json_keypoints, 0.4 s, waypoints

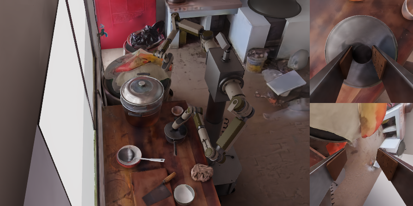R 273 -494 316, -27 -55 -79, -54 -59 60, 59. L 321 50 131, 22 -31 -93, -82 -57 -1, 35. Camera 735 1571 1932, -11 -71 -70, -99 16 0
{"right": {"points": [305.9, -428.6, 410.6, 294.7, -471.0, 292.0, 251.7, -518.0, 339.5]}, "left": {"points": [294.9, 86.4, 242.5, 298.5, 33.9, 131.2, 343.9, 65.6, 131.5]}}

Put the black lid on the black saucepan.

{"right": {"points": [306.0, -428.6, 410.5, 294.9, -470.9, 291.7, 251.6, -518.2, 339.6]}, "left": {"points": [294.6, 86.1, 238.3, 293.5, 30.2, 127.0, 348.3, 68.5, 127.3]}}
